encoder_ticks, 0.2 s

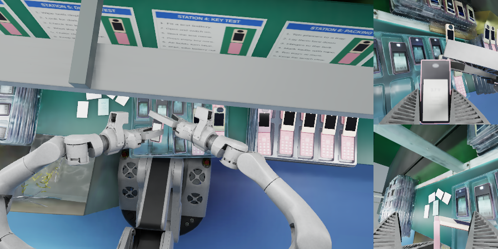R joints 16 -71 -123 -114 144 -19 1, 546 -24 203, 39 77 -50, 11 -58 -81, 119. L joints 35 63 52 -124 -149 33 52, 484 2 189, 31 -58 -75, -14 -81 57, 51. Camera 346 -137 1328, 15 2 -99, 9 -100 0
2228,1243,651,747,3681,1837,2055,119,2443,2766,2642,637,352,2425,2639,51

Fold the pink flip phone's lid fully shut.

2230,1226,647,726,3673,1840,2046,120,2416,2778,2680,634,352,2415,2621,40
